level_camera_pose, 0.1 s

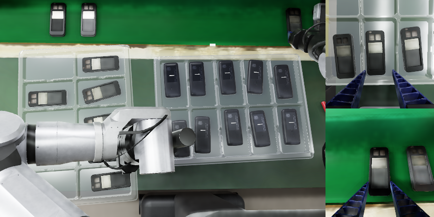R 476 841 409, -1 75 66, 100 0 1, 46. L -74 812 38, -37 93 -2, -8 -1 100, 57. Camera 862, 6 98 19, 100 -6 0
R619710352499575566600500501046 L482703260463593498492499600057

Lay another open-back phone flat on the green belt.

R619711353499574567600500501036 L481704259462593496490500600056
